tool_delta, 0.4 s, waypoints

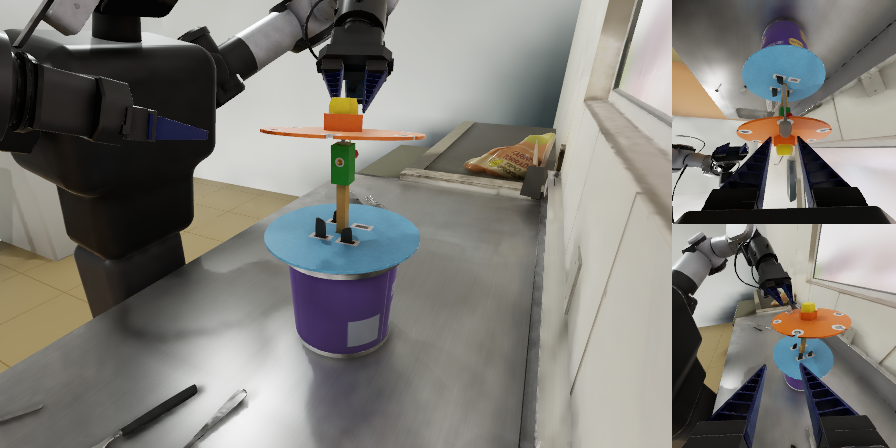R -166 86 446, 64 26 72, 75 0 -67, 50. L 23 86 630, -10 71 -70, 99 1 -13, 39. Camera 424, 0 41 91, 100 0 0

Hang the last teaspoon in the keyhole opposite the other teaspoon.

R500500500499499500501 L488500468500500500501
